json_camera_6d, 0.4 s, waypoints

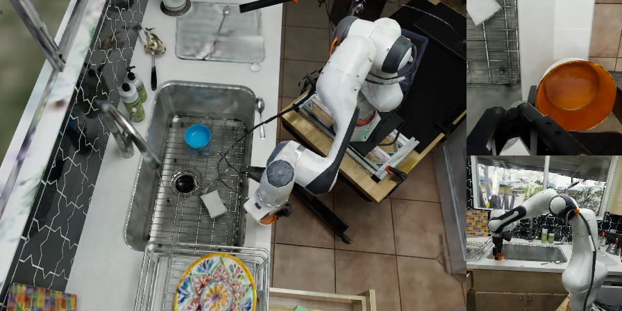R 108 199 1235, -3 45 89, 99 10 -2, 74. Camera 1492, 0 -46 -89
{"arm": {"position": [0.108, 0.199, 1.235], "rotation": [0.102, -0.885, 0.454, 0.994, 0.103, -0.023], "gripper": 0.074}}

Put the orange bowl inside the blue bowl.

{"arm": {"position": [0.014, 0.104, 1.290], "rotation": [0.093, -0.883, 0.461, 0.996, 0.083, -0.042], "gripper": 0.034}}
